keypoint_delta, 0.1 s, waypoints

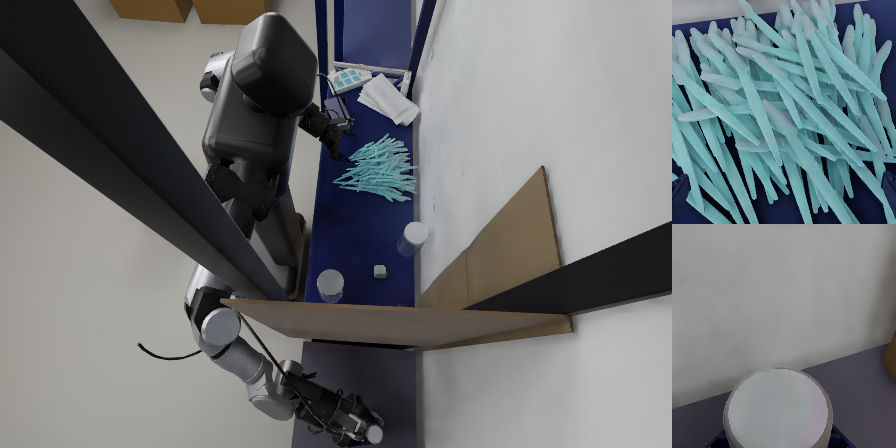R 105 1015 -172, 84 38 -39, -42 0 -91, 39. L 67 1063 763, 79 58 -19, -24 0 -97, 103. Camera 1176, 0 92 39, 100 0 0

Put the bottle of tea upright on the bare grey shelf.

R500502500484500465517500536
